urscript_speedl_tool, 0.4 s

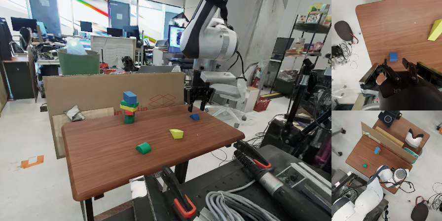R 158 276 681, -1 100 1, -90 0 -43, 60. Camera 319, 4 40 92, 100 -9 0

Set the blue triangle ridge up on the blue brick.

speedl(in_tool([0.002, -0.001, 0.026, 0.00, 0.00, 0.00]), a=5)
rq_move(81)
